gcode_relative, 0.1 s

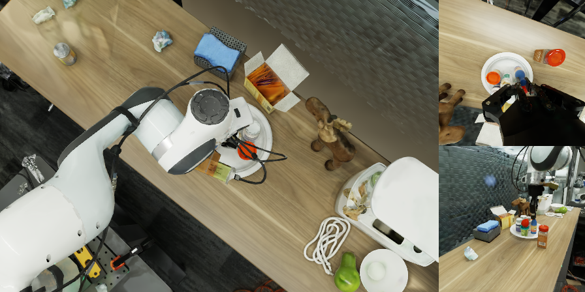R 577 -37 120, 0 0 -100, -39 92 0, 15. Camera 451 -186 1212, 11 11 -99, 72 -69 0

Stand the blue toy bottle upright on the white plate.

G91 G1 X2.5 Y-1.0 Z-3.2 A0.0 B0.0 C0.0 S0.0
